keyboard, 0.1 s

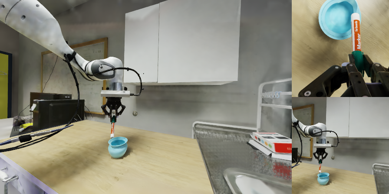R -187 146 551, -3 100 8, -95 0 -30, 21. Camera 325, 0 1 100, 100 -3 0

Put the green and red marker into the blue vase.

> d3 s1 x21
